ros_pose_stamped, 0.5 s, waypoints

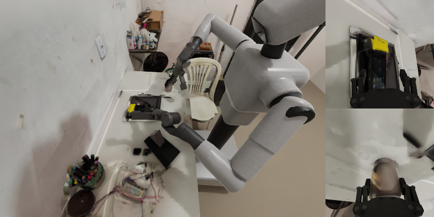R 391 -301 54, 32 -20 -93, 76 64 13, 60. L 547 12 102, 67 -57 -49, -3 -67 74, 72. Camera 390 522 721, 4 -65 -76, -100 -7 0
right_pose: {position: {x: 0.3912, y: -0.3009, z: 0.0539}, orientation: {x: 0.424, y: 0.885, z: -0.020, w: 0.190}}
right_gripper: {position: 0.0600}
left_pose: {position: {x: 0.5471, y: 0.0122, z: 0.1021}, orientation: {x: 0.852, y: 0.132, z: 0.332, w: 0.383}}
left_gripper: {position: 0.0717}

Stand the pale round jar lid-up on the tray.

right_pose: {position: {x: 0.3921, y: -0.3011, z: 0.0723}, orientation: {x: 0.424, y: 0.885, z: -0.020, w: 0.189}}
right_gripper: {position: 0.0186}
left_pose: {position: {x: 0.5471, y: 0.0122, z: 0.1021}, orientation: {x: 0.851, y: 0.132, z: 0.332, w: 0.384}}
left_gripper: {position: 0.0724}
